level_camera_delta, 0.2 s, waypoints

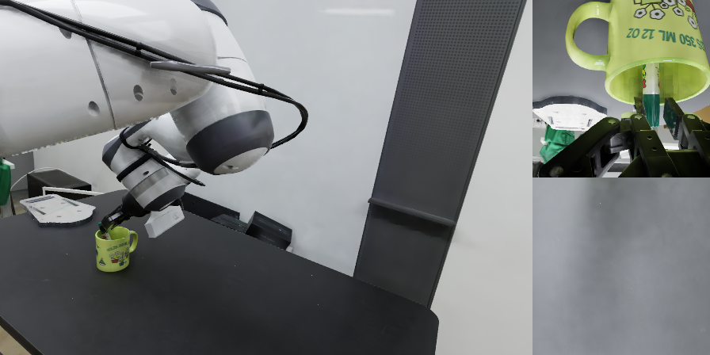R -378 437 837, -67 71 21, -30 0 -96, 25. Camera 549, 4 28 96, 99 -13 0

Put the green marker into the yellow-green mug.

R501494497500500500527
